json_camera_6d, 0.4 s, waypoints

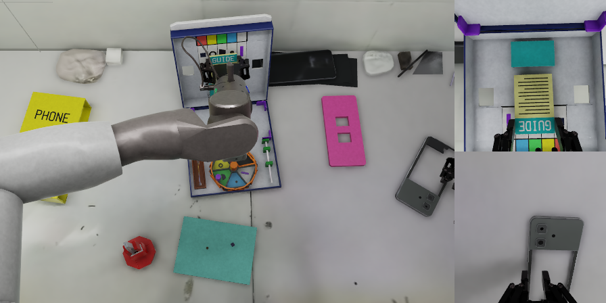R 462 62 842, -2 32 95, -86 -49 15, 18. L -7 -180 828, -9 -52 85, -99 11 -4, 55. Camera 863, 1 -34 -94
{"right": {"position": [0.462, 0.062, 0.842], "rotation": [-0.517, 0.808, -0.283, -0.856, -0.495, 0.150], "gripper": 0.018}, "left": {"position": [-0.007, -0.180, 0.828], "rotation": [0.071, 0.847, 0.527, -0.994, 0.105, -0.035], "gripper": 0.055}}

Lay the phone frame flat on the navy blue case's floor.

{"right": {"position": [0.470, 0.064, 0.847], "rotation": [-0.546, 0.788, -0.286, -0.838, -0.516, 0.180], "gripper": 0.017}, "left": {"position": [-0.007, -0.183, 0.826], "rotation": [0.063, 0.842, 0.536, -0.994, 0.099, -0.040], "gripper": 0.014}}
